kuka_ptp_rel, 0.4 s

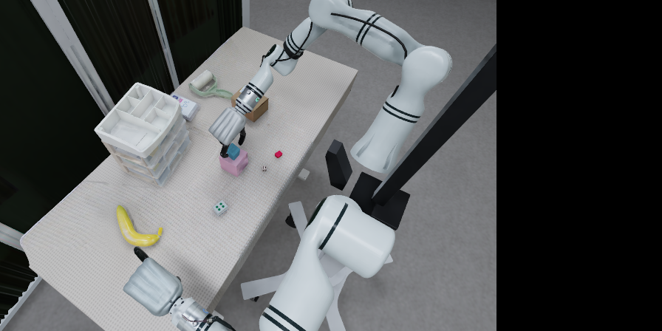R joints 81 -80 -12 -65 -120 48 34, 381 -13 106, -35 4 -94, 13 99 0, 54, tips -19 88 125, -34 132 144, -33 83 87, -45 85 69, -60 80 59. L joints -2 -66 0 -92 91 90 6, 303 402 181, 50 -30 -81, 85 1 53, 105, tips -9 67 142, 4 160 146, 14 81 85, 30 86 76, 47 83 69. Camera 31 413 915, 29 -42 -86, -83 -56 0

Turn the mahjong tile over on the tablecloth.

R: PTP_REL {A1 -8.38, A2 10.91, A3 4.31, A4 -15.43, A5 7.86, A6 -3.22, A7 -10.64}
R: GRIP(60.5)
